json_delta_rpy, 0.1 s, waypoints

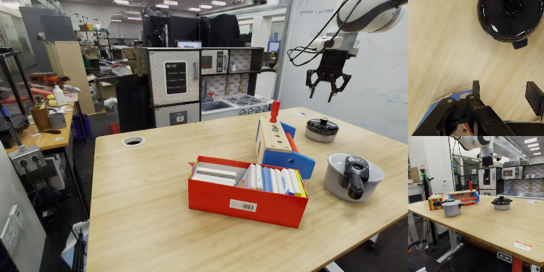R 655 -118 197, 3 1 -100, -94 -35 -3, 59. Camera 249 639 392, 77 -46 -45, -51 -86 2

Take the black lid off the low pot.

{"arm": {"position": {"x": 5.2, "y": -66.7, "z": -8.1}, "rotation": {"roll": -0.2, "pitch": 1.3, "yaw": 6.7}}}
